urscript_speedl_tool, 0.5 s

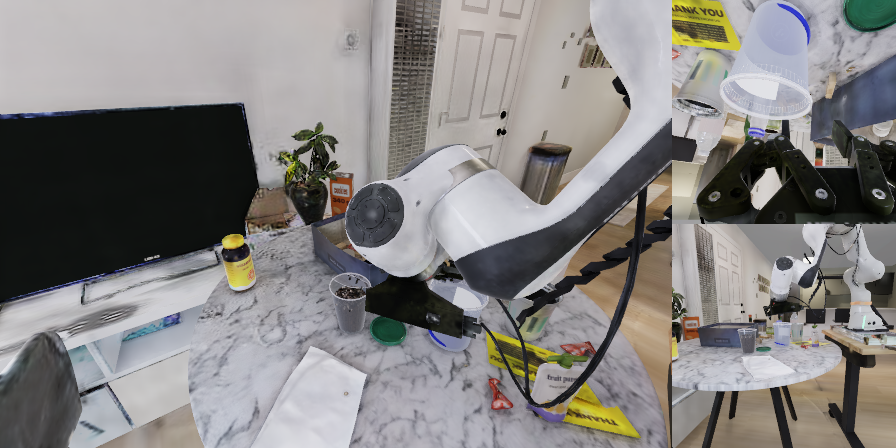R 185 351 462, 44 68 59, -85 11 51, 49. Camera 529, -1 45 89, 100 3 0

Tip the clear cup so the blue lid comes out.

speedl(in_tool([0.000, 0.000, 0.000, 0.00, 0.00, 0.00]), a=5)
rq_move(113)
